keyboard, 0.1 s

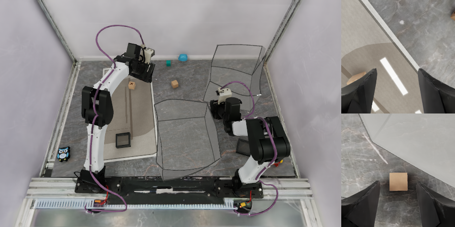R 226 940 555, -20 52 83, 97 1 23, 54. L -141 882 711, 34 81 48, 86 -6 -51, 59. Camera 966, -1 87 49, 100 1 0

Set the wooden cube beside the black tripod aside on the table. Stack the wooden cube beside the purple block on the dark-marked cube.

L> d13 f2 s1 i1 e3 l1
